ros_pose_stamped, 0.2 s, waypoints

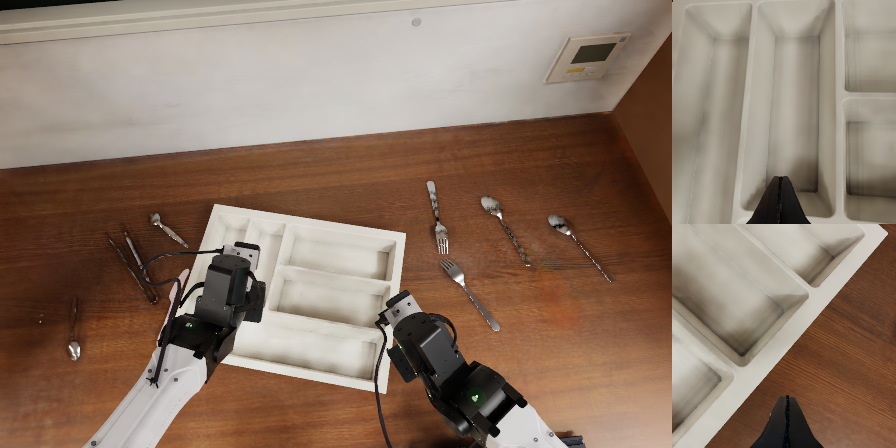R 233 -147 131, 62 10 -78, 40 -89 21, 0. L 349 142 127, 62 -4 -78, -22 -97 -12, 0. Camera 59 -16 917, 45 -3 -89, -10 -99 -2
right_pose: {position: {x: 0.2333, y: -0.1472, z: 0.1308}, orientation: {x: 0.915, y: 0.228, z: 0.333, w: 0.030}}
right_gripper: {position: 0.0000}
left_pose: {position: {x: 0.3491, y: 0.1420, z: 0.1273}, orientation: {x: -0.936, y: 0.125, z: -0.328, w: 0.020}}
left_gripper: {position: 0.0000}

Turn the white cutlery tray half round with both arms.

right_pose: {position: {x: 0.2349, y: -0.1196, z: 0.1300}, orientation: {x: 0.930, y: 0.254, z: 0.265, w: 0.005}}
left_pose: {position: {x: 0.3843, y: 0.1073, z: 0.1310}, orientation: {x: -0.954, y: 0.154, z: -0.258, w: -0.001}}
